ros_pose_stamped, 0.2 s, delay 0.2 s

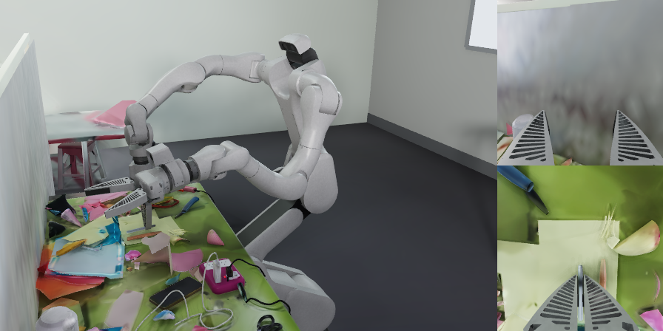R 405 -27 29, 0 0 -100, -3 100 0, 8. L 610 391 328, 98 19 -11, 20 -98 8, 119. Base. Camera 741 1530 821, -40 -85 -34, -91 42 0
right_pose: {position: {x: 0.4053, y: -0.0271, z: 0.0293}, orientation: {x: 0.014, y: -1.000, z: 0.000, w: 0.002}}
right_gripper: {position: 0.0077}
left_pose: {position: {x: 0.6096, y: 0.3912, z: 0.3282}, orientation: {x: -0.738, y: -0.101, z: -0.666, w: 0.038}}
left_gripper: {position: 0.1186}
base: {forward: 0.0000, left: 0.0000, turn_left: 0.000}

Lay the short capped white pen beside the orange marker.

right_pose: {position: {x: 0.4044, y: -0.0280, z: 0.0231}, orientation: {x: 0.016, y: -1.000, z: 0.001, w: 0.003}}
right_gripper: {position: 0.0000}
left_pose: {position: {x: 0.6096, y: 0.3912, z: 0.3282}, orientation: {x: -0.737, y: -0.101, z: -0.667, w: 0.039}}
base: {forward: -0.0002, left: -0.0003, turn_left: 0.000}
